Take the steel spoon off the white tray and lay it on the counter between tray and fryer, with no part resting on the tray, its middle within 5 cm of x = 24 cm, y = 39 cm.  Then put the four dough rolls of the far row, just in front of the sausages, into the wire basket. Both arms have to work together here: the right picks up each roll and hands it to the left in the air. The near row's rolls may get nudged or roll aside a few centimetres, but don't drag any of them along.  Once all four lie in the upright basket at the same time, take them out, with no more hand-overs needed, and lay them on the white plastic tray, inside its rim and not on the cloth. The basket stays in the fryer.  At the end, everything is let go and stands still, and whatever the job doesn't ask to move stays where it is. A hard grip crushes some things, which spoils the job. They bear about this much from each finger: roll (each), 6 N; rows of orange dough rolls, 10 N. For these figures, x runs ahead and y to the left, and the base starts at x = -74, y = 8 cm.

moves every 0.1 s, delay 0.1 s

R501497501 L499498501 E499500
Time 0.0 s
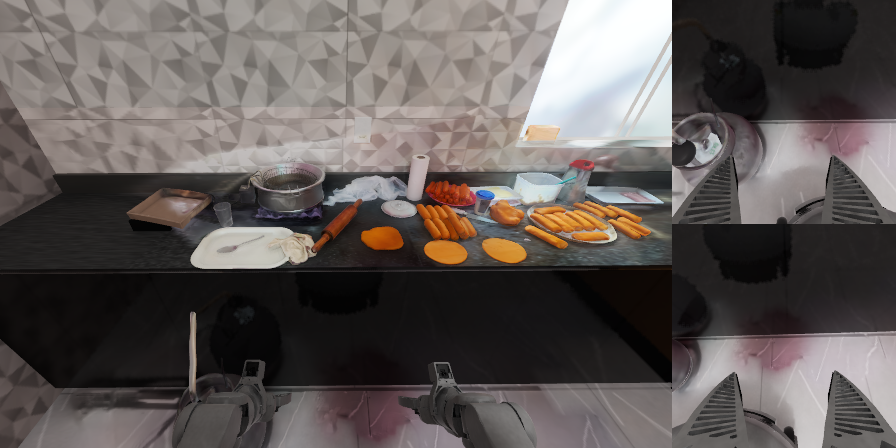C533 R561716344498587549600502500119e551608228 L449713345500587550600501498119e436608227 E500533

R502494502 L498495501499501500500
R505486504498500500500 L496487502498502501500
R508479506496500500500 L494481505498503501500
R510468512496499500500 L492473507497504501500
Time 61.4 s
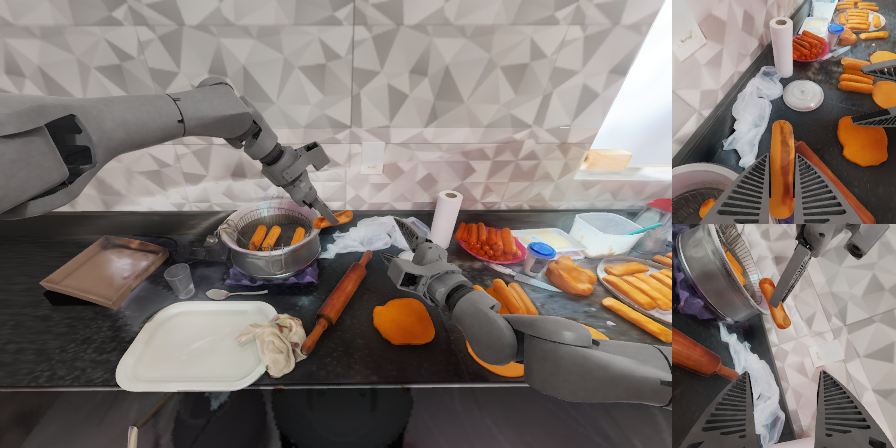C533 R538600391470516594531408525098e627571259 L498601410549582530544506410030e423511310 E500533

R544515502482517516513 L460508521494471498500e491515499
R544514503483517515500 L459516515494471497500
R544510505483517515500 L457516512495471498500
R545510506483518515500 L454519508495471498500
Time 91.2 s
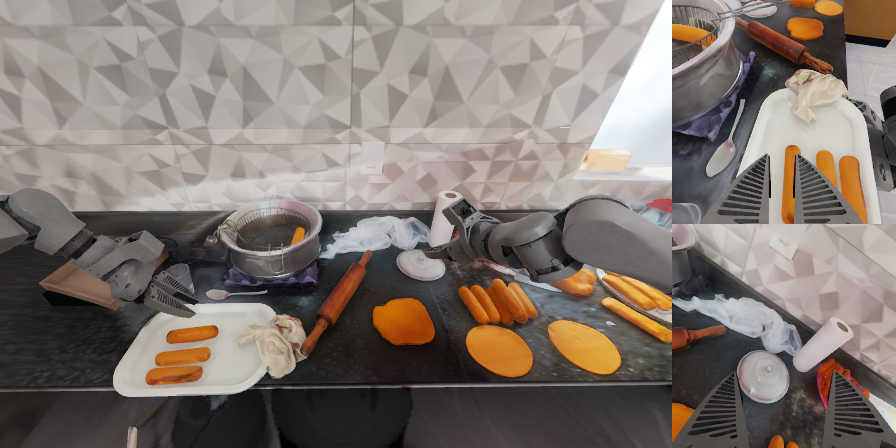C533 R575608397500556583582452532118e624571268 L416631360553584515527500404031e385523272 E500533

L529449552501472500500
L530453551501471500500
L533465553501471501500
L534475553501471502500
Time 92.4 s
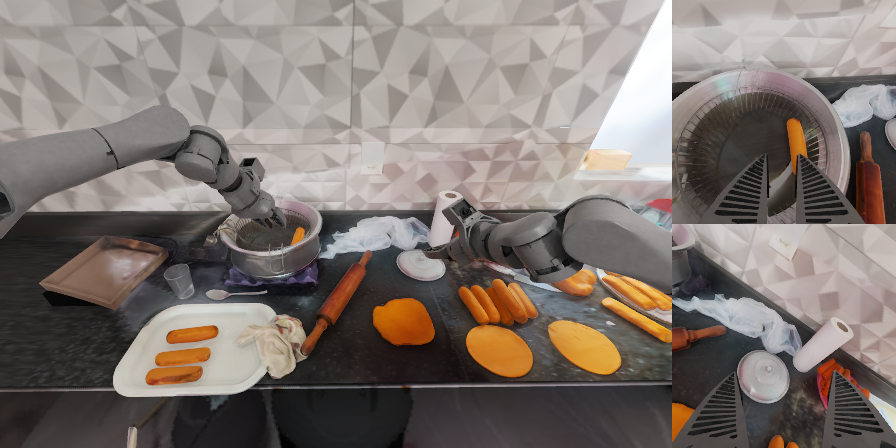C533 R575608397500556583582452532118e624571268 L460612416519582554598487484036e404521299 E500533

L518506506499495496500
L508502503
L502500500
hold
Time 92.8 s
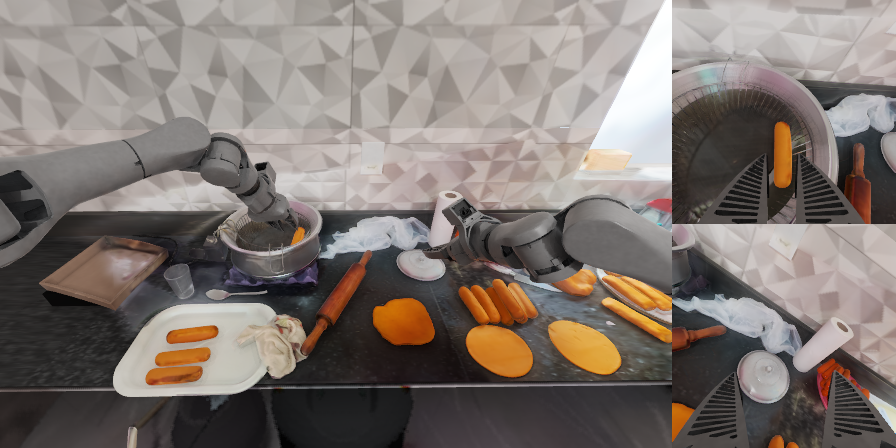C533 R575608397500556583582452532118e624571268 L466615418520582554598483491036e408524303 E500533

hold
hold
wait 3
L501503503499499500500
L501506505
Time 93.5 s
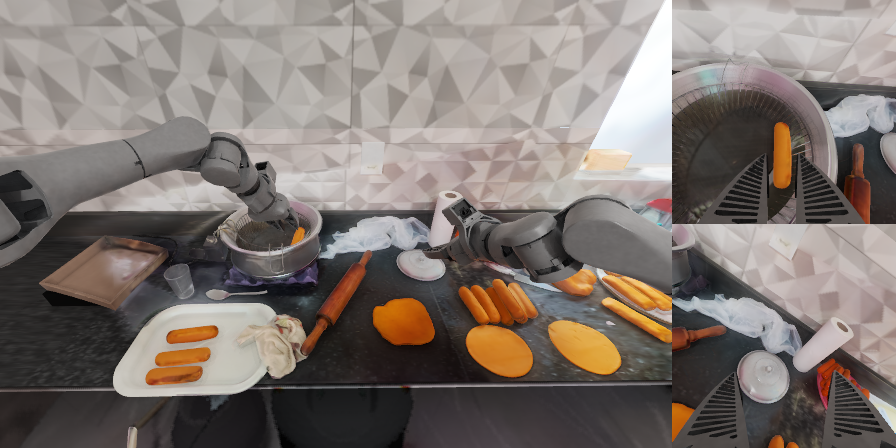C533 R575608397500556583582452532118e624571268 L466615419520582554598483491036e409524303 E500533

L505514509
L506522513499499500500
L507526513
L508527512
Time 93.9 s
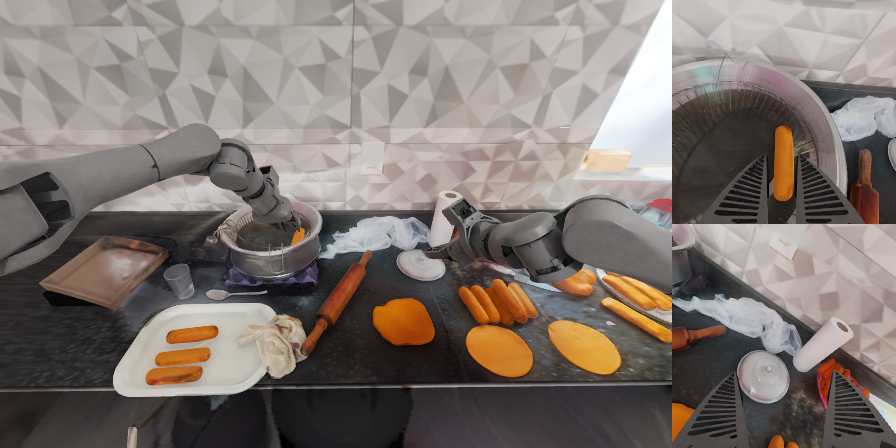C533 R575608397500556583582452532118e624571268 L467619422519582554598482493036e412525306 E500533

L506524506
L505521502
L503515500
L503512499
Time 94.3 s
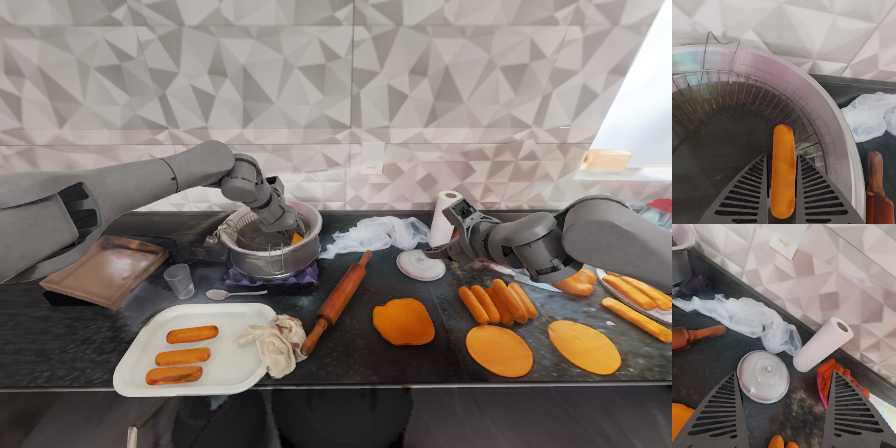C533 R575608397500556583582452532118e624571268 L469628426519582554598482493036e418529309 E500533

L502508500
L501506500
L500503500
L500502499
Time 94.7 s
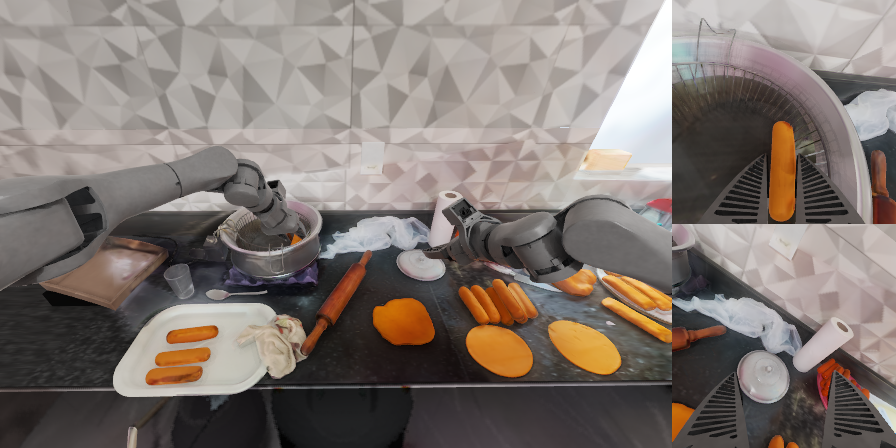C533 R575608397500556583582452532118e624571268 L470631426519582553598482493036e418530310 E500533

L500501500500500500489
L500501500500500500489
L499501499500500500493
L499502499
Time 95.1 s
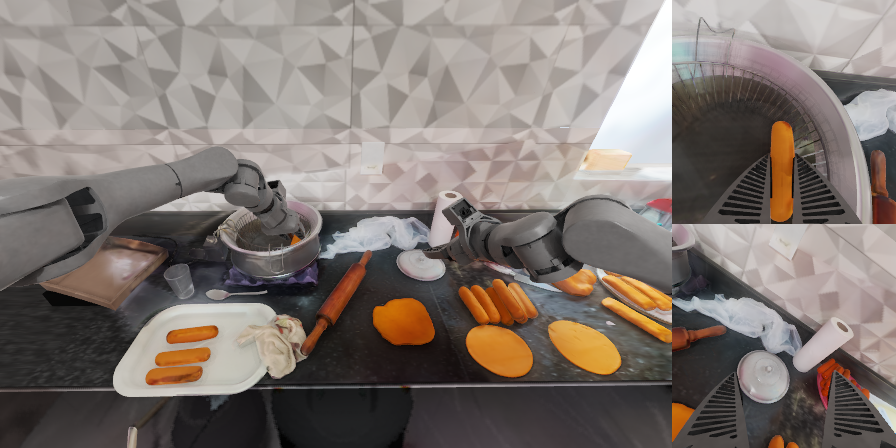C533 R575608397500556583582452532118e624571268 L470631426519582554598482493027e418530310 E500533

L499498500
L498494500
L496481500
L494468501
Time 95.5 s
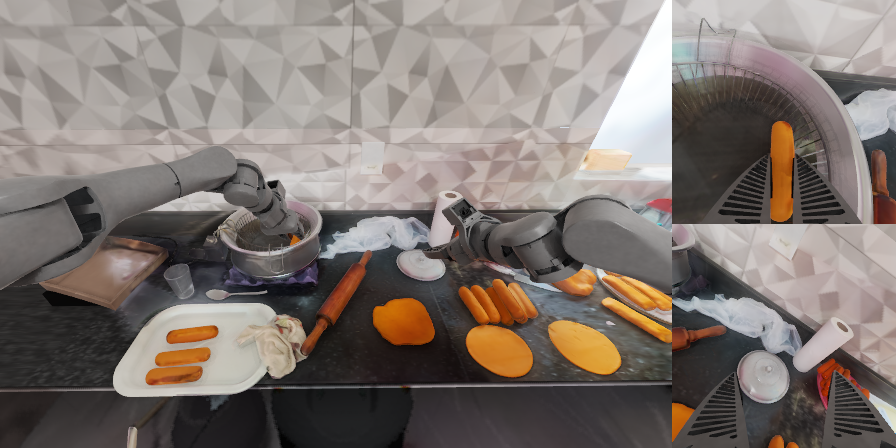C533 R575608397500556583582452532118e624571268 L469630425519583553598482493026e418529309 E500533

L493453502
L490446501e490483494
L483451493501505501500e482485488
L477465482501510503500
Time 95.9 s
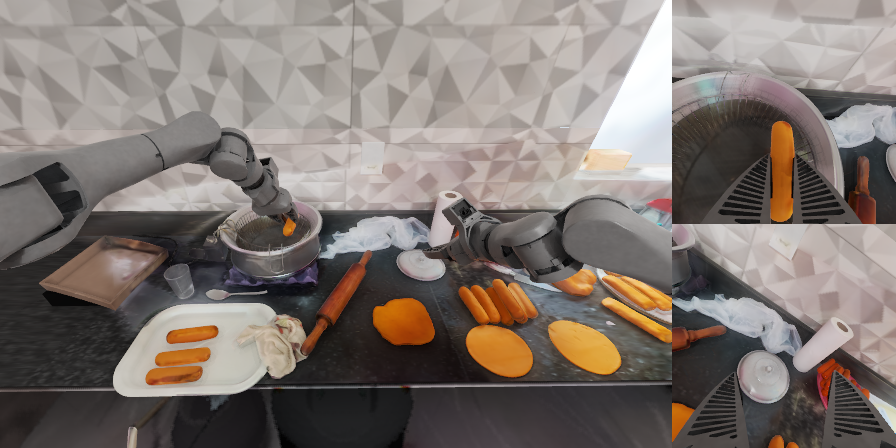C533 R575608397500556583582452532118e624571268 L466613425519582553598482492026e414523307 E500533

L466478470502515505500
L460483462503519505500
L453492455503522506500
L452494453503523506500
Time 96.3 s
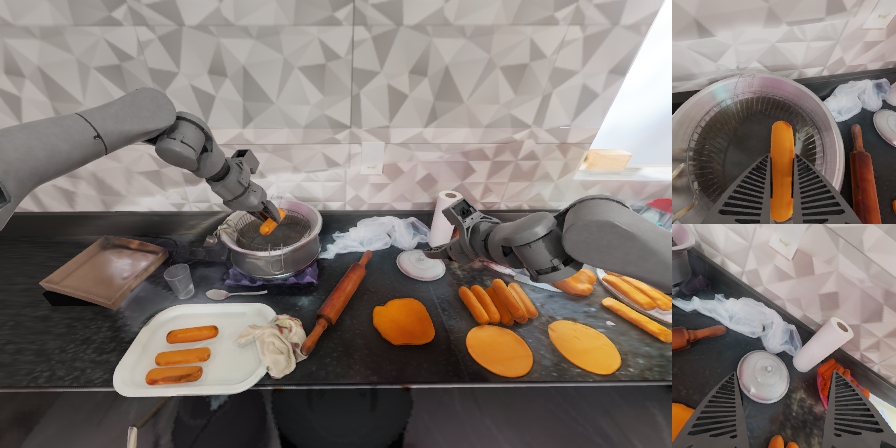C533 R575608397500556583582452532118e624571268 L454606412526583550594490468026e401519296 E500533

L453497451503523506500
L454497452503523506500
L458503456503523505500
L462510459503523503500
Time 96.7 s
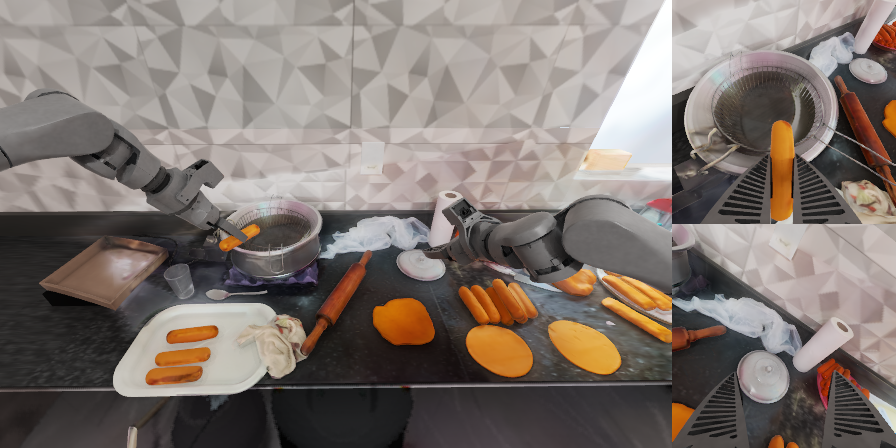C533 R575608397500556583582452532118e624571268 L436607393534584542578500438026e389517279 E500533

L467524463503525501500
L470535466502525500500
L471546467501525500500
L472549468501526500500
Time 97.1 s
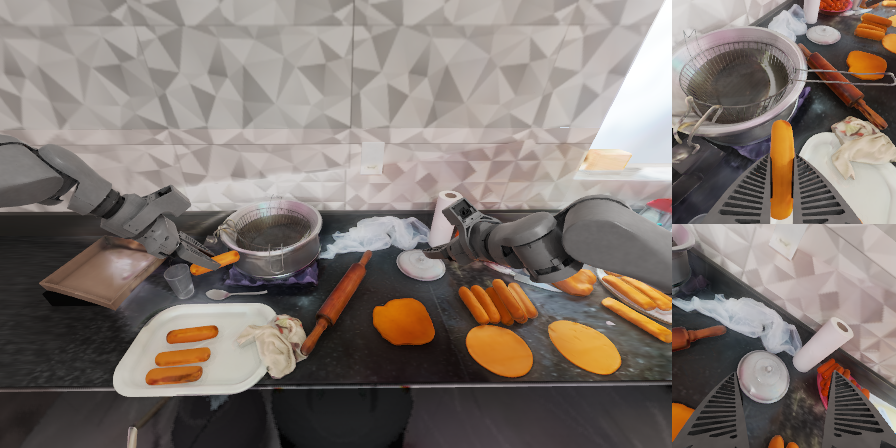C533 R575608397500556583582452532118e624571268 L423618378545584531552504414026e385520271 E500533

L476546471500524500500
L480542474500521500500
L487530483500515500500
L492520488500509500500
